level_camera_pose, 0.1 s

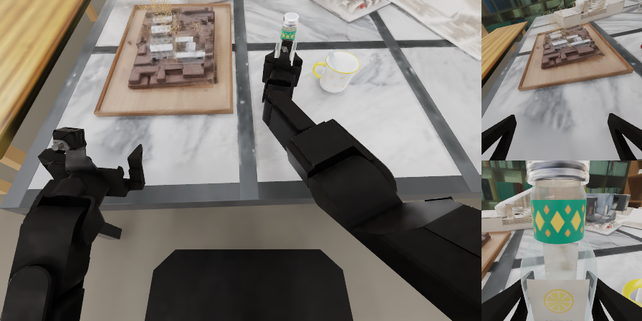R 131 409 583, 21 -3 98, 98 -1 -21, 56. L -248 349 219, -5 31 95, 98 18 0, 100. Base. Camera 516, 0 88 48, 100 0 0
R533602396521497598598499479056 L438587305495531595598518500100 B500500500

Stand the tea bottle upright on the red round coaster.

R533602396520498598598500480082 L438587305495531595598518500099
